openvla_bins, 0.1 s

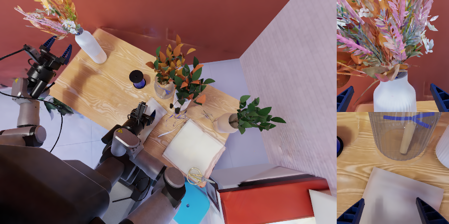R -117 -16 791, 30 -52 80, 91 40 -8, 66. L -543 -356 679, 52 -85 5, 85 51 -11, 95. Camera 850, 0 -20 -98

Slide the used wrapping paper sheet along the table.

131 127 131 126 127 132 171 128 128 128 128 128 128 239
